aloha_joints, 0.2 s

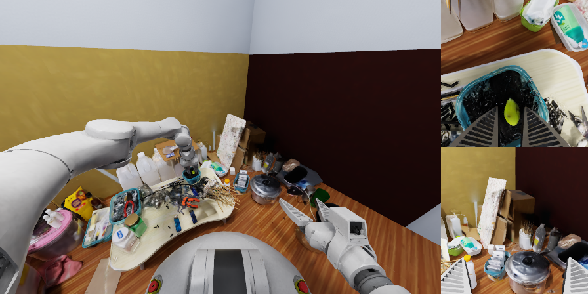R joints -128 4 8 -164 5 -16 6, 336 -262 271, 94 -1 -34, -1 -100 1, 119. L joints -33 24 108 -42 -146 44 40, 681 208 90, 27 1 -96, 22 -97 6, 29. Base. Camera 36 24 706, 84 0 -55, 0 -100 0
[-0.574, 0.413, 1.882, -0.741, -2.542, 0.760, 0.702, 0.24, -2.235, 0.069, 0.144, -2.860, 0.086, -0.276, 0.102, 0.99, 0.000, 0.000, 0.000]

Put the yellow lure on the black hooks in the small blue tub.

[-0.564, 0.412, 1.850, -0.735, -2.531, 0.762, 0.710, 0.29, -2.235, 0.069, 0.144, -2.860, 0.086, -0.276, 0.102, 0.99, 0.000, 0.000, 0.000]
